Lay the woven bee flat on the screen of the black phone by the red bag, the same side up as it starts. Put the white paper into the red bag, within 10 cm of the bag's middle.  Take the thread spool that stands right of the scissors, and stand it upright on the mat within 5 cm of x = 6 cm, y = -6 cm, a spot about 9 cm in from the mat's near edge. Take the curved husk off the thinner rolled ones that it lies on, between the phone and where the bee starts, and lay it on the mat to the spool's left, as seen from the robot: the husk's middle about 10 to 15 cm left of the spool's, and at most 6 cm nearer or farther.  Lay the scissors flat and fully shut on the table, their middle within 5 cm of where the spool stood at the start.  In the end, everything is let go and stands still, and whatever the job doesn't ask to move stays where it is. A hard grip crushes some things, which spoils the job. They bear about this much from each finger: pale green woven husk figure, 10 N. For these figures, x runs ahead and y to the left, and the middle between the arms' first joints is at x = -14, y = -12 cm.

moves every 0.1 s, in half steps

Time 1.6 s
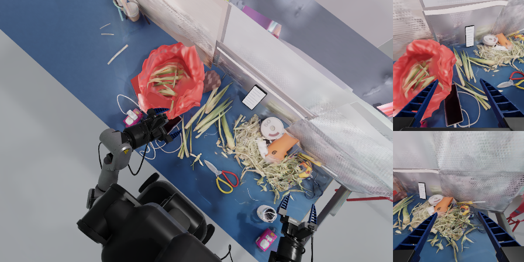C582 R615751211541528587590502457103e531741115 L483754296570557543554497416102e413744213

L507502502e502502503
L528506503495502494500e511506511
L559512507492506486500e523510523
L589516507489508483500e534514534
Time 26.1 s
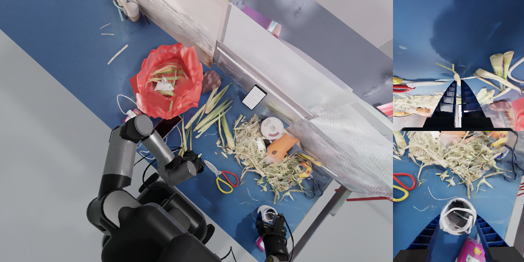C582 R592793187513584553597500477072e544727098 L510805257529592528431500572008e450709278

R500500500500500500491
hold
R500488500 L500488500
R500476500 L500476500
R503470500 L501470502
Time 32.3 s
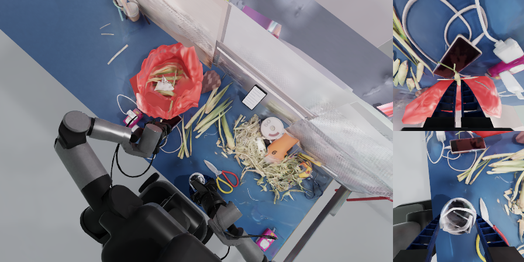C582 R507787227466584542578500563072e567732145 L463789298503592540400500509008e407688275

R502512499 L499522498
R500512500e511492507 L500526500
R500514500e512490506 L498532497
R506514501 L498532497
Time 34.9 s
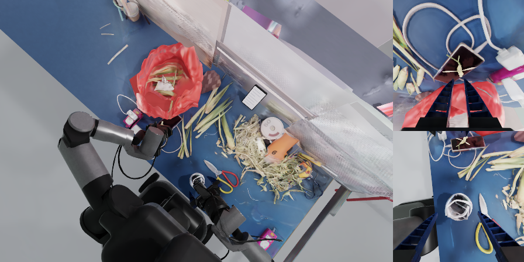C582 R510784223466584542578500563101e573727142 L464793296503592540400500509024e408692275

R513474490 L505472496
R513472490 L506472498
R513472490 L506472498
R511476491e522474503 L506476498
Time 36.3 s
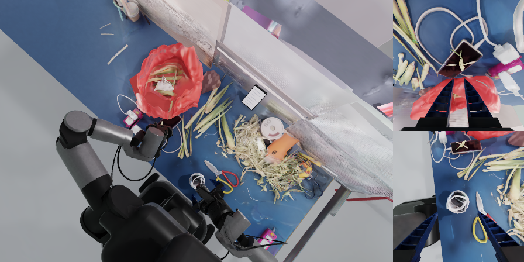C582 R512778220466584542578500563101e578722141 L465786295503592540400500508024e408689275

L515514513494494502500e518522506
L536524517487488503500e534544511
L557530514478484504500e551558513
L577532498470482501500e563564512
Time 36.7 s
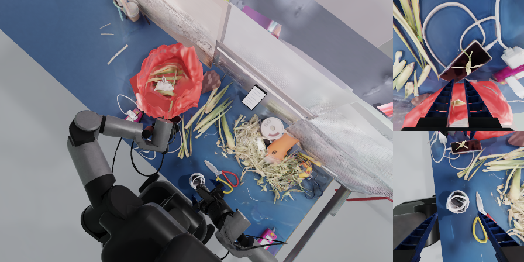C582 R512778220466584542578500563101e578722141 L472792296496596528400496499024e415697277

L588526479464482496500e566562507
L588518464461486492500e561554500
L579508461465488491500e552542498
L552504472477492493500e534526499
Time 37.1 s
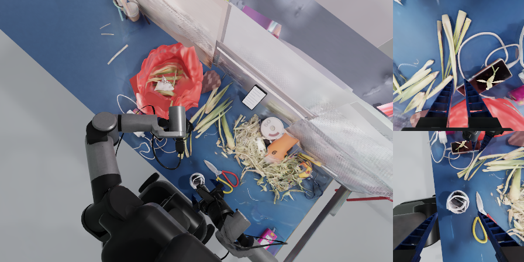C582 R512778220466584542578500563101e578722141 L488795290499600502401499490024e426707278

L523502490492498496500e514510499
L506502498
hold
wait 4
R507508499498500497500e501498504
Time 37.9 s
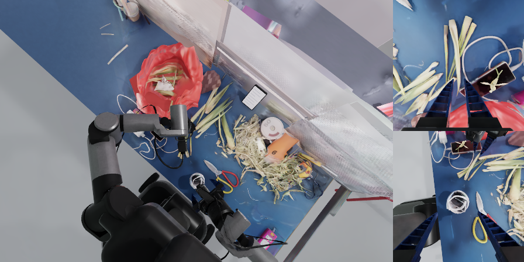C582 R512778220466584542578500563101e578721142 L490795289500600500401500490024e428708278

R527528502492496493500e507492512
R555554505487490490500e515482519
R584564513485490487500e520472525
R606564516484494482500e523466530
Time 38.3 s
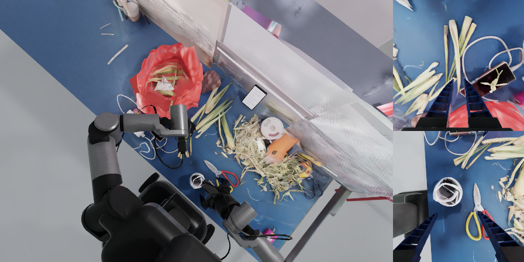C582 R524788221469590532573501568101e581718145 L490795289500600500401500490024e428708278

R613554521485496484500e523464530
R610542523489498489500e521466527
R596526522493500491500e515470519
R564514514497500492500e510482513
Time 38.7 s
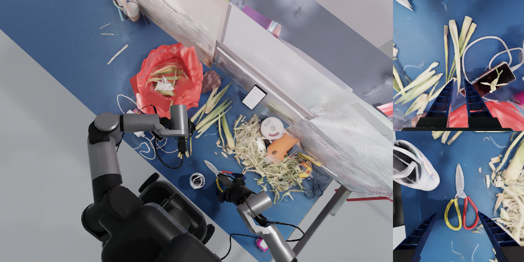C582 R543796225475594525571500570101e584712150 L490795289500600500401500490024e428708278

R528506506e504492505
R508502501
hold
hold
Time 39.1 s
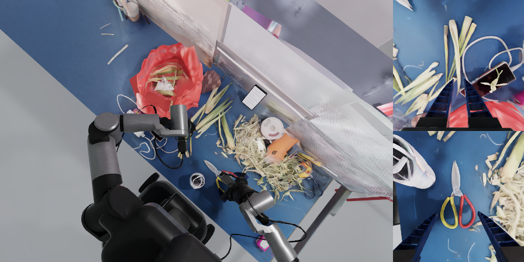C582 R545796226476594525571500570101e585711151 L490795289500600500401500490024e428708278

hold
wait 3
R500504500500500500460 L500502500
R498508501500500500460 L500506500
R497508500500500500460 L500510500
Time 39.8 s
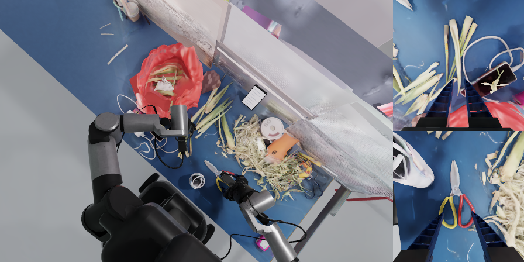C582 R545797226477594525572499570063e585711151 L490796289500600500401500490024e428708278

R494508499500500500477 L499510498498498501500e509484508
R496510501500500500489 L499510498e510480510
R494510502 L497508505
R496508501 L497508502
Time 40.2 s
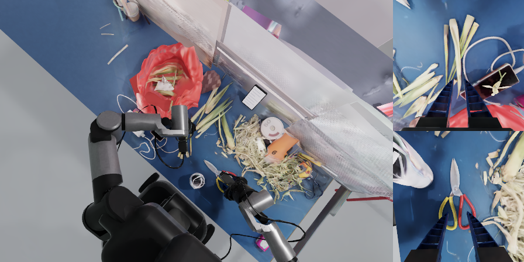C582 R545798226477594525572499570046e584712151 L490798289500600500401500489024e429706279

R496508501 L498508501
R496510501 L500510500
R496508501 L499508498e508490507
R496504501 L499504498e507488505
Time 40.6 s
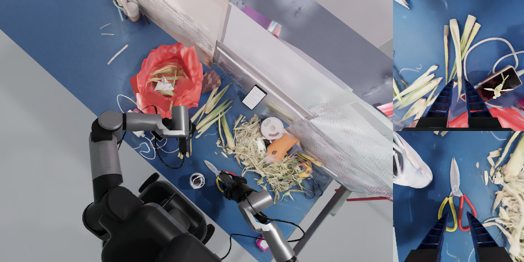C582 R545799226477594525572499570046e584712151 L491799288500600500401500489024e430706279

L495500504
L497500502
L497500502
L497500502
hold
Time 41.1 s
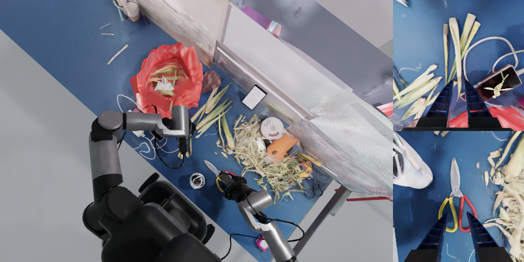C582 R545800226477594525572499570046e583713152 L490799289500600500401500489024e430705279

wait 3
R500510500 L499510498
R500520500 L499520498
R500524497 L500526497
R500524497 L503524498498498501500
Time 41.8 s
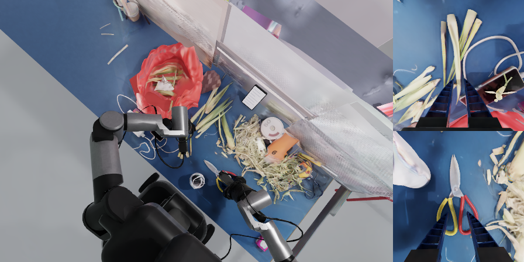C582 R545803226477594525572499570046e583714152 L490803289499600500401499488024e431707279

R500516500 L503516498
R500506500498500501492 L503506498500500500492
R500500500500500500492 L502500499502502499492
R501498502500500500484 L502500499500502500486
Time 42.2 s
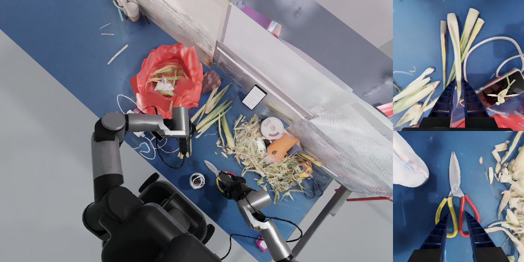C582 R545805226476594524572500570036e582715152 L490804288499600499401499488016e431708278

R498498501500500500484 L500502500500500500489
R500498500500500500484 L500502500500500500492
R501498502500500500484 L502500499500500500493
R500498500500500500492 L502500499500500500495
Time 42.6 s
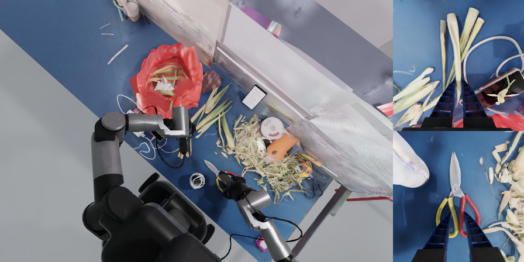C582 R545805226476594524572500570031e582715152 L490804289499600499401499488013e431708278

R500498500500500500492
R500490500500500500492 L501490492
R500482500 L502482483
R501478502 L502476483e497476510
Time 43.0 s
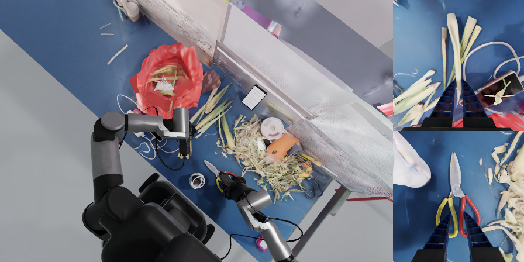C582 R544803226476594524571500570031e583714152 L490802286499600499401499488013e431707279

R501480502 L503478490e500474510
R501480502 L501478492
R500478503 L502476486
R501478504 L502474483
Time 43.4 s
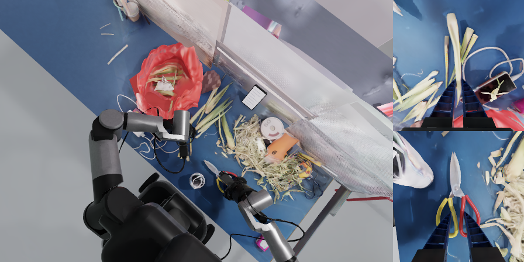C582 R544799226476594524571500570031e584712152 L491798283499600499401499488013e431703280

R501480504 L503476488
R501488502 L502486496
R501496502 L501494502
L500496503
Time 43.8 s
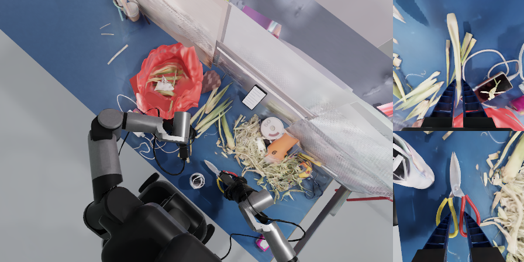C582 R544797226476594524571500570031e584711152 L491796282499600499401499488013e430702280

L500496503
L500496503
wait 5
R511500491
R520500484500498500490
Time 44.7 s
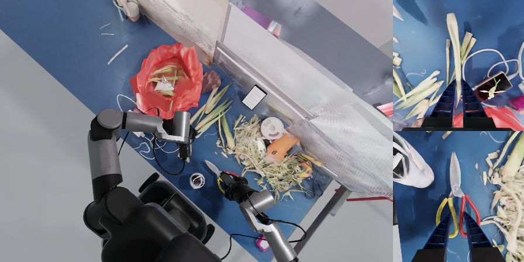C582 R546797225476594524571500570031e585711150 L491796282499600499401499488013e430702280

R541500471500494500490
R552500462500492500490
R553502467499496498490
R551502465500494500490
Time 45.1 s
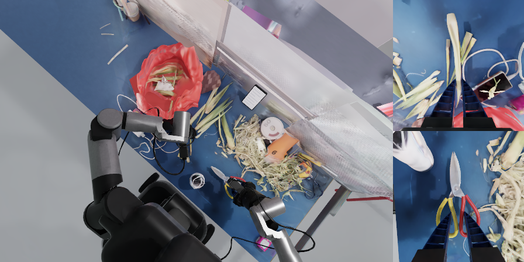C582 R555797219475594523567500574031e587706144 L491796282499600499401499488013e430702280

R554502463502492499490
R564504458499496498490
R558502460500494500490
R563502461500494500490
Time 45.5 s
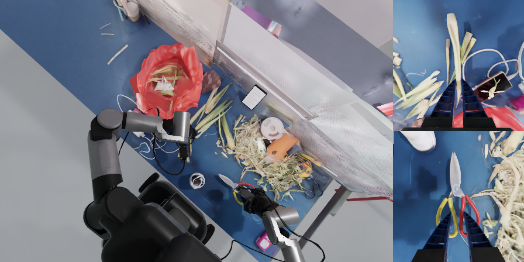C582 R566797211473594522562500579031e589702137 L491796282499600499401499488013e430702280

R560504460499494498490
R562504459499494498490
R561502458500494500490
R562502459500496500490
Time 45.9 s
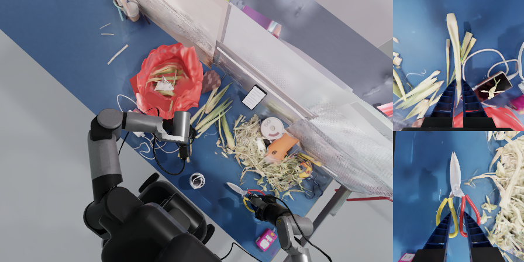C582 R578797203472594520557500582031e590698132 L491796282499600499401499488013e430702280

R560502460499494498490
R561502458499494498490
R558502457499494498490
R561504455497494500490
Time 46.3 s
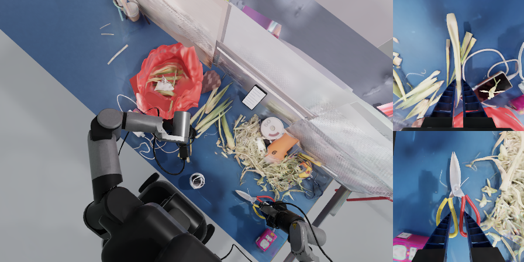C582 R590798195471594518552499586031e590697129 L491796282499600499401499488013e430702280

R561502455498494501490
R559502459500496500490
R533502474
R527502479497498500490
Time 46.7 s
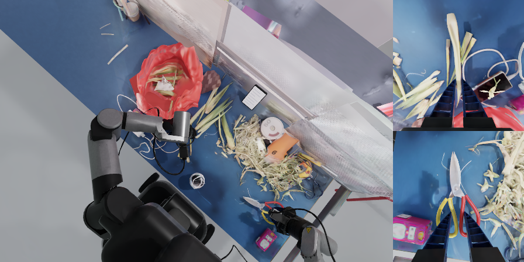C582 R599798188470594517549499587031e589697128 L491796282499600499401499488013e430702280

R530502477
R534500479500498500490
R525500483500496500490
R517502486
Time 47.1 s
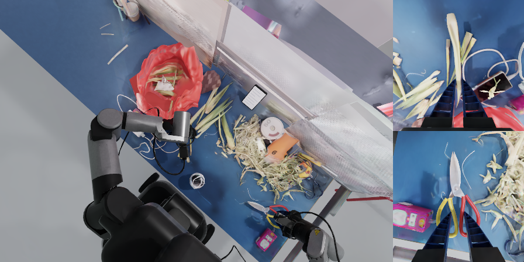C582 R605798184470594516546500589031e589697129 L491796282499600499401499488013e430702280

R513502490
R511500491500498500490
R511500491
R509500493
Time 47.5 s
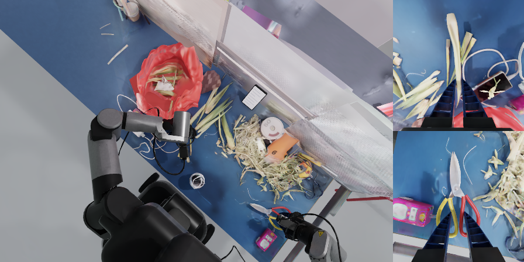C582 R608798182470594516545499589031e589697129 L491796282499600499401499488013e430702280

R509500493500498500490
R508500494
R503500498
hold
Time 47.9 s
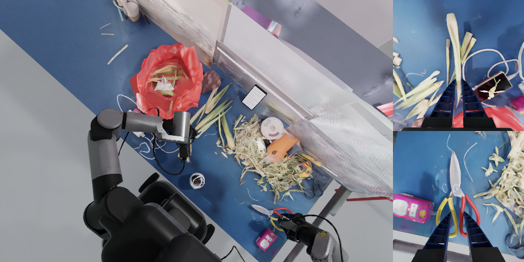C582 R609798181470594515545499590031e589697130 L491796282499600499401499488013e430702280

hold
hold
L505502496500506500490e503500500
L512502486502520499490e510496503
L521504466503542498490e519492505
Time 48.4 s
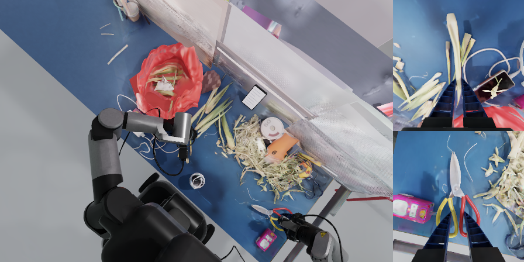C582 R609798181470594515544499590031e589697130 L492796280500600500400500499013e432701281

L527504451502560496490e528488506
L528506438502574496490e535484509
L523506432503586498490e540480509
L512506425503592500490e545476508
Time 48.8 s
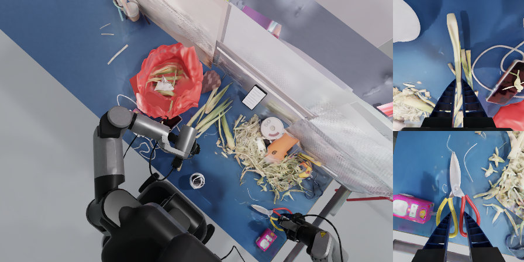C582 R609798181470594515544499590031e589698130 L497797267503600501415501553013e438698283

L501506426503594500490e545470508
L487504429503596500490e543466507
L474504434502592503490e541466504
L466502443501584504490e538466503
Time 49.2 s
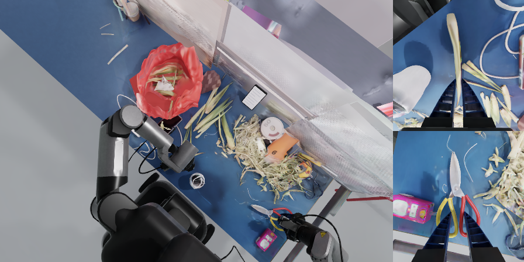C582 R609798181470594515544499590031e589698130 L494797253502600501467500595013e447691284

L463502453499572506490e531468501
L463500466499560506490e526472500
L467500475498546504490e518478501
L479500486498526501490e510486500
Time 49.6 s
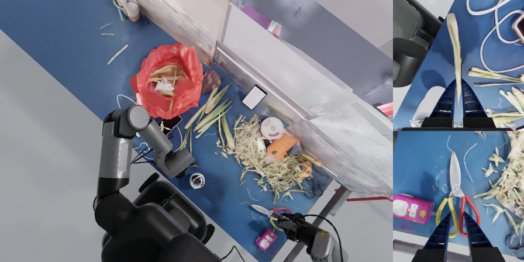C582 R609798181470594515544499590031e589698130 L487797247500600500505500600013e451686284

L491500495500510500490e506494501
hold
hold
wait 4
R500510500 L502514499
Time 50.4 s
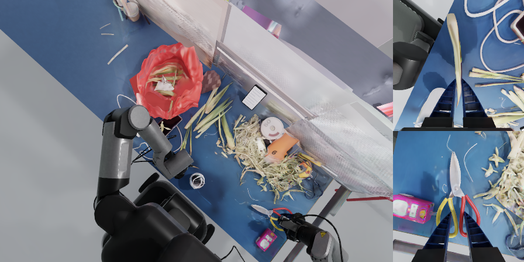C582 R609798181470594515544499590031e589698130 L487797246500600500508500600013e452686284

R500520500 L502524499
R502520499 L497526500
R502522496 L497526500e478544497
R502524496 L498528501e471552495
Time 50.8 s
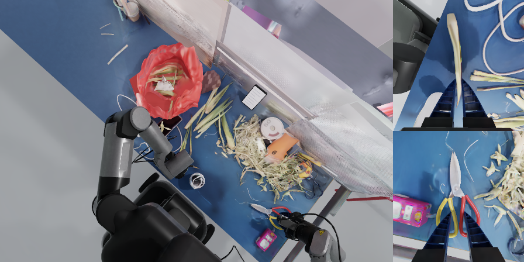C582 R609802182470594516544499590031e589700132 L487803246500600500509500600013e451691283

R501522494 L499524498
R502514496498500501514 L500512500500498500516
R502506496498500501510 L500504500500500500516
R500502497500500500506 L501500502500500500511
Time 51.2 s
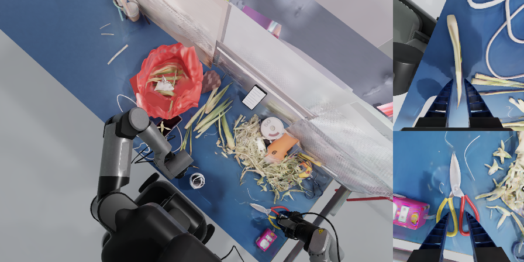C582 R609804182469594515544500590040e589702133 L487805246499600500509500600027e449695283

R502502496
R502502496 Le494508499
R502502496 Le494508499
hold
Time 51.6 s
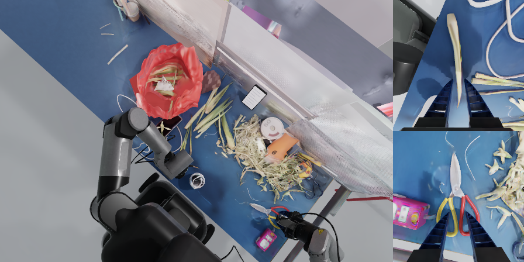C582 R609804181469594515544500590040e589702133 L487805246500600499509501600027e448695283

R500488497 L498488501
R502476499 L498476501
R502480499 L503480500
R501478502 L503478500e477508500
